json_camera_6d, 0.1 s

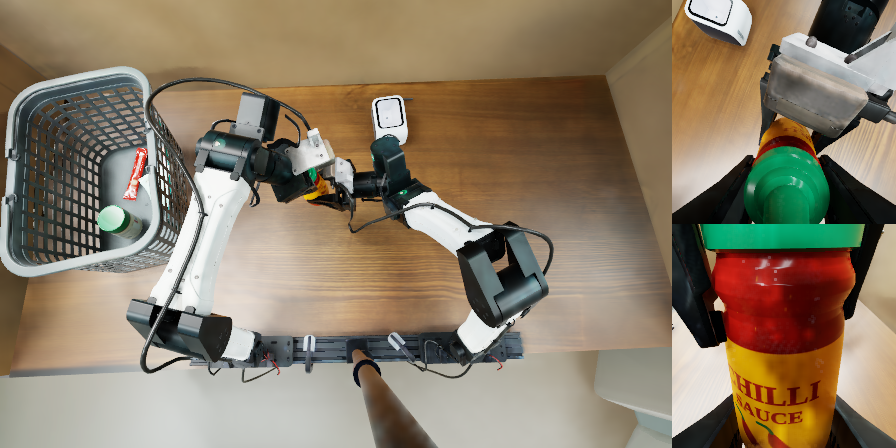R -49 -80 784, -96 5 27, 1 -98 21, 52. L -60 -94 714, 46 3 89, 39 89 -23, 43. Camera 905, -2 -29 -96
{"right": {"position": [-0.049, -0.080, 0.784], "rotation": [-0.271, -0.210, -0.939, 0.013, -0.977, 0.214], "gripper": 0.052}, "left": {"position": [-0.060, -0.094, 0.714], "rotation": [0.797, -0.450, -0.402, 0.388, 0.892, -0.231], "gripper": 0.043}}

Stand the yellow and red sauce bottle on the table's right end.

{"right": {"position": [-0.049, -0.080, 0.784], "rotation": [-0.270, -0.208, -0.940, 0.014, -0.977, 0.213], "gripper": 0.012}, "left": {"position": [-0.060, -0.094, 0.714], "rotation": [0.797, -0.451, -0.401, 0.388, 0.892, -0.232], "gripper": 0.003}}
